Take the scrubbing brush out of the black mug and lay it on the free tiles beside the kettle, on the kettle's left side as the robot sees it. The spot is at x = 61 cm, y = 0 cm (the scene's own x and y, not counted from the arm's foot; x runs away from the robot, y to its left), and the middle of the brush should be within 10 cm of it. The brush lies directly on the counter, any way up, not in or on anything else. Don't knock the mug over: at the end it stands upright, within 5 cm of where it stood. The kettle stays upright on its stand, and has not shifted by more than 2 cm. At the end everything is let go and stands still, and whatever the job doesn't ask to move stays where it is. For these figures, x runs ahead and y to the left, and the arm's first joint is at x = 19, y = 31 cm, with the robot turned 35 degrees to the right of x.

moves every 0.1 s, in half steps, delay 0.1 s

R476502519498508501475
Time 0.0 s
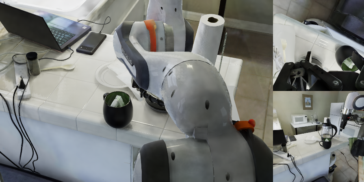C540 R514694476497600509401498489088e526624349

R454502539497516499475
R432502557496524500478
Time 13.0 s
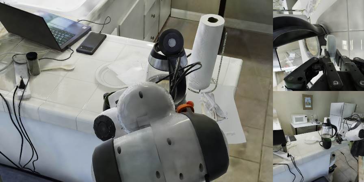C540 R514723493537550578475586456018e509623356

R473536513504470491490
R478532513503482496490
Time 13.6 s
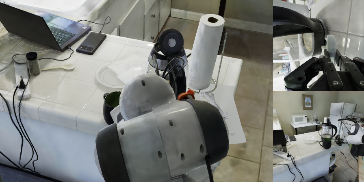C540 R514729494531548582485588455018e510621362

R472504512502494504490
R473500513504494504490
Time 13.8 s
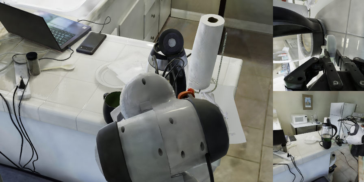C540 R514730494531548582485588454018e510621362

R473500513504494504540
R473500513504494504540
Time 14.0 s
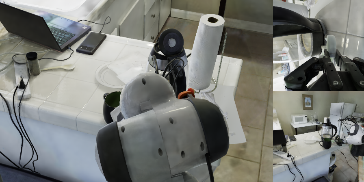C540 R513730494531547583485588455023e510621362

R477502512502494504540
R482502509501496502540
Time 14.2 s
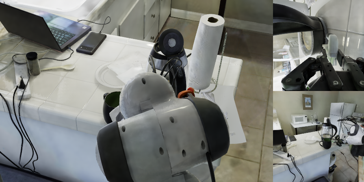C540 R512729494529547583485588456038e510621363

R492502506501498502536
R497502504500500500526
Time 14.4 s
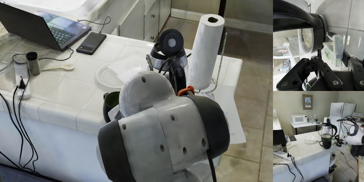C540 R510730495528547584485588456057e510620364

R500502500500500500517
R502500499500500500507
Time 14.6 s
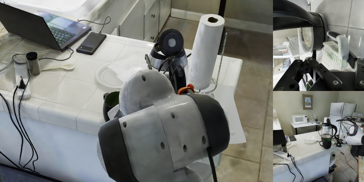C540 R510730496528547584485588456074e510620364

hold
R503498496
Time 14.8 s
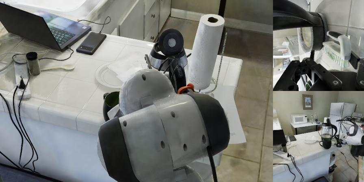C540 R510730496528547584485588456074e510620364

R503498496
R503498496
R503498496
R503498496
R503498496
R500492487
R495486478
R488470454500500500507
R480454434498502501507
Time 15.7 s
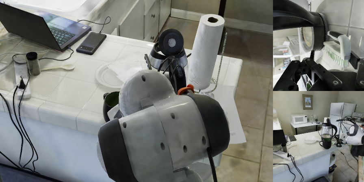C540 R510729495528546584485589456076e510621362

R478420421497500499512
R478386417500500496506
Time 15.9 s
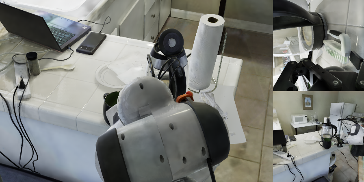C540 R508726491528549583483587455083e509623354

R486368428503498496505e474630276
R494362440504496496500e568614307
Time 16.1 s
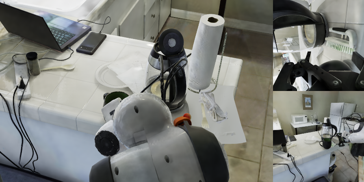C540 R505718487529550582482587454088e508629342

R502398454506494495500e576586361
R500440464504494498500
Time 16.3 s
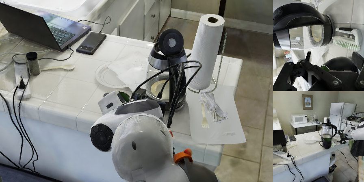C540 R506707484530547583483588456088e511635331

R500486473
R505504484
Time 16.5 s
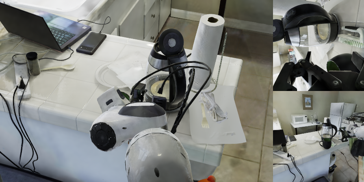C540 R505705482528545585484589458088e516638326

R507506492495500498500
R507504496495500498500
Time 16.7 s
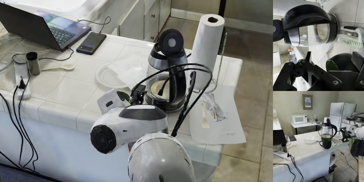C540 R505705481528546584483589457088e517639325

R505502497
R503502496
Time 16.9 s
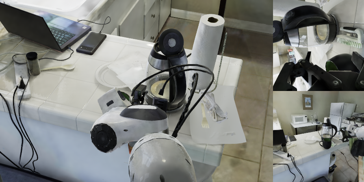C540 R506705482528546584483589457088e517639325

R501504497
R500504496
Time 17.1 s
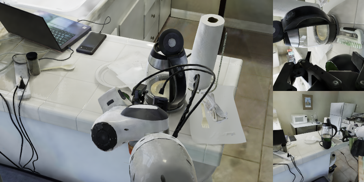C540 R506705482528547584484588456088e517639325

R500506496
R501508497
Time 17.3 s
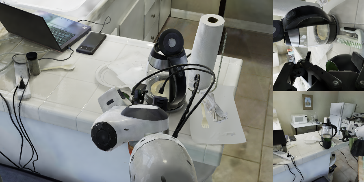C540 R505704481528546584484589456088e517639324

R501510497
R503510496
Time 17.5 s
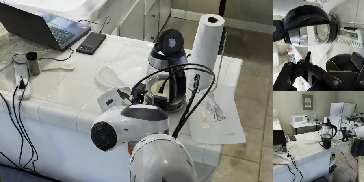C540 R505705481528547584485589456088e517639324

R503510496
R501508497
R501508497
R501508497
R502508499
R502508499
R502506499
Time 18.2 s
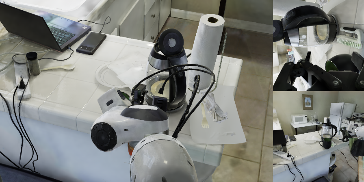C540 R505705481528547584485588456088e517639324

R502504499
hold
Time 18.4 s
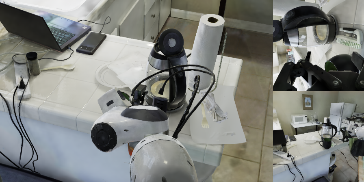C540 R506705481528547584485588456088e517639324

hold
hold
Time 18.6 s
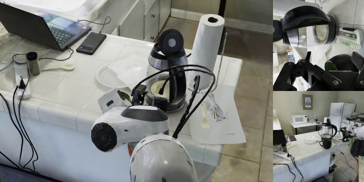C540 R506705481528547584485588456088e517639324

hold
hold
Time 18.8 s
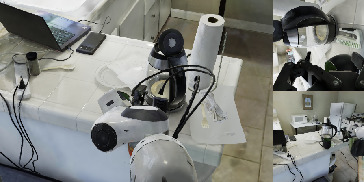C540 R506705481529547584485588456088e517639324

hold
hold
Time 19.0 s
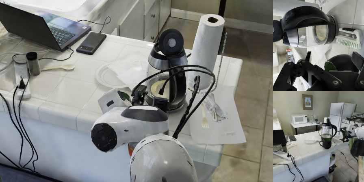C540 R506705481529547584485588456088e517639324

hold
hold
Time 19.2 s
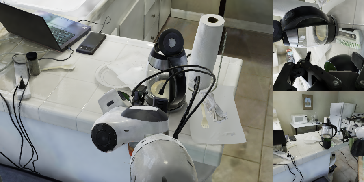C540 R506706481529547583484588456088e517639324

hold
hold
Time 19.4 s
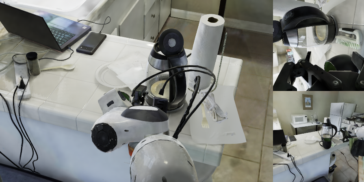C540 R506706481529547583484588455088e517639324

done
